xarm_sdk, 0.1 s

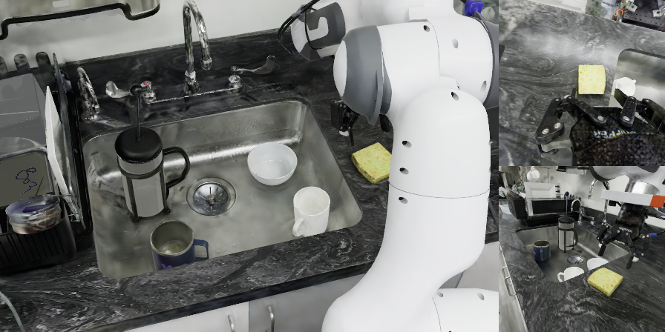R 536 -188 55, -43 -9 -90, -22 97 1, 88. Camera -284 312 1001, 64 -19 -75, -27 -96 1
arm.set_servo_cartesian([535.9, -187.6, 55.4, 179.6, -26.0, -166.9])
arm.set_gripper_position(848)

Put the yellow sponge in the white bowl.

arm.set_servo_cartesian([526.7, -193.1, 25.6, 180.2, -25.3, -167.2])
arm.set_gripper_position(850)
